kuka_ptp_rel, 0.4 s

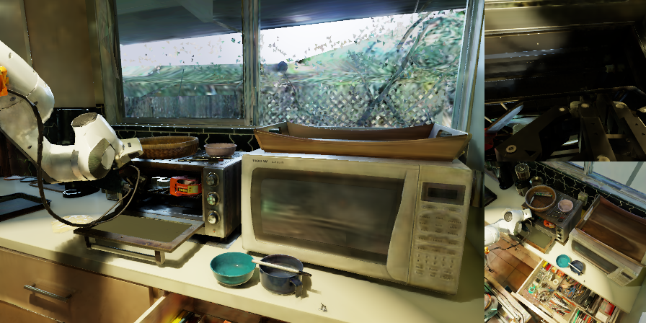R joints 9 20 6 -113 -10 176 18, 738 211 149, 63 19 -75, -14 98 13, 14. Camera 25 -605 436, 86 48 -19, 48 -88 -1

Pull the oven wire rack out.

PTP_REL {A1 0.17, A2 -0.07, A3 -0.17, A4 -0.10, A5 0.40, A6 0.05, A7 -0.35}
GRIP(13.9)
